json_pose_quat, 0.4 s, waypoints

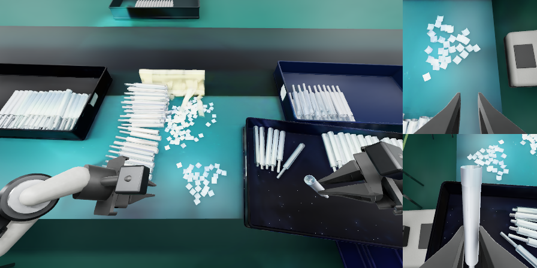R 454 -74 163, 1 74 -67, 100 -4 -4, 14. L 466 278 111, 5 -65 -76, -99 4 -10, 18. Camera 379 168 488, 52 -2 -85, -2 -100 1
{"right": {"position": [0.454, -0.074, 0.163], "rotation": [0.293, -0.665, -0.627, -0.282], "gripper": 0.014}, "left": {"position": [0.466, 0.278, 0.111], "rotation": [0.213, 0.638, -0.689, 0.272], "gripper": 0.018}}

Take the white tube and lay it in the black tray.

{"right": {"position": [0.446, -0.177, 0.133], "rotation": [0.133, -0.727, -0.662, -0.125], "gripper": 0.000}, "left": {"position": [0.490, 0.382, 0.093], "rotation": [0.036, 0.664, -0.734, 0.135], "gripper": 0.019}}
